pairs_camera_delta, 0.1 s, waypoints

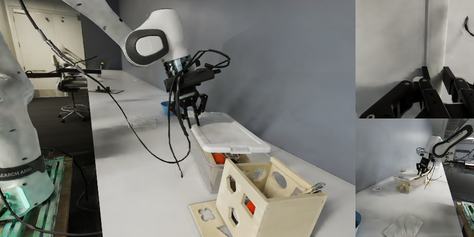R 53 16 611, 26 90 35, -95 29 -4, 25. Camera 374, 5 -94 -33

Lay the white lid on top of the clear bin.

position x=+7 y=-12 z=-6 rotation rx=+1.0 ry=-2.0 rz=-4.1 grip=-25
